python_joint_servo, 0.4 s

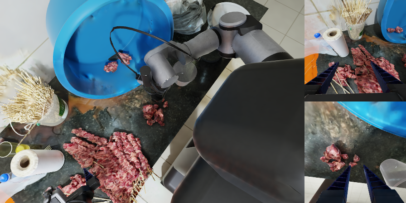R joints -56 -49 58 -109 -65 90 -34, 303 -151 65, 1 0 -100, 20 -98 0, 42. L joints 26 37 27 -143 55 58 97, 342 329 208, 79 -19 -58, -26 -97 -4, 103. Camera 169 80 874, 18 -21 -96, -79 -62 -1
right.servo_j([-0.971, -0.848, 1.016, -1.906, -1.131, 1.574, -0.586])
right.gripper.move(0.042)
left.servo_j([0.447, 0.646, 0.479, -2.489, 0.959, 1.020, 1.684])
left.gripper.move(0.103)

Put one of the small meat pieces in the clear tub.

right.servo_j([-0.981, -0.837, 1.097, -1.867, -1.106, 1.502, -0.679])
